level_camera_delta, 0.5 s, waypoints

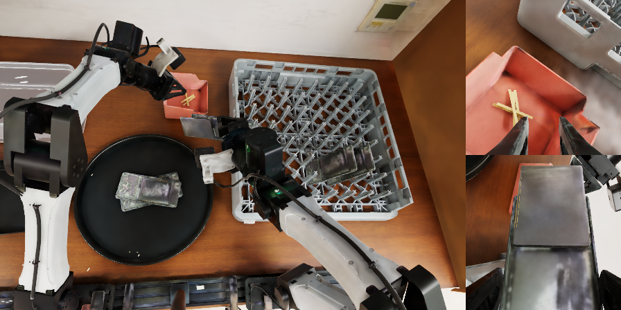R 66 589 312, -40 47 79, -24 -88 40, 73. L -53 661 480, 74 63 23, 52 -31 -80, 24. Camera 760, 14 91 39, 99 -15 0

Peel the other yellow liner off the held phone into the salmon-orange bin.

R527491520501524525481 L501411479485484474501
